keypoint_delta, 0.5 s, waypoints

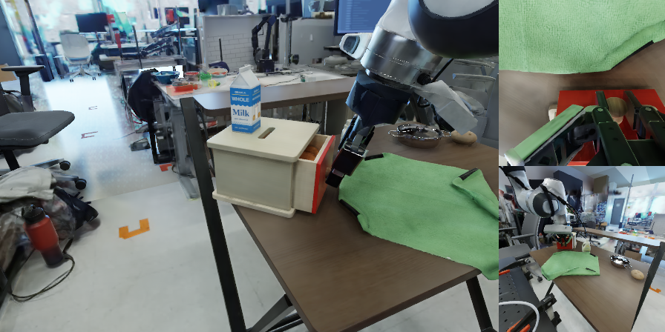R 136 232 409, -27 95 13, -41 0 -91, 23. Camera 284, -1 46 89, 100 2 0

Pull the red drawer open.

R508497497490501478509501521
